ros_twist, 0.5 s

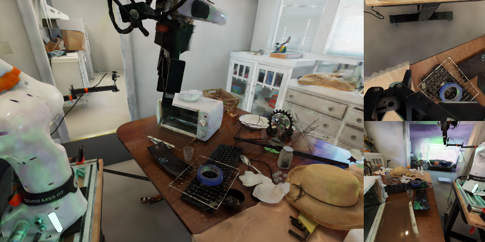R 305 -91 452, -18 11 -98, 10 99 9, 88. Camera 214 -483 593, 30 85 -44, 95 -33 1

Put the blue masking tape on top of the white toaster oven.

twist: {linear: {x: 0.074, y: 0.030, z: -0.089}, angular: {x: -0.05, y: -0.04, z: -0.13}}
gripper: {position: 0.045}
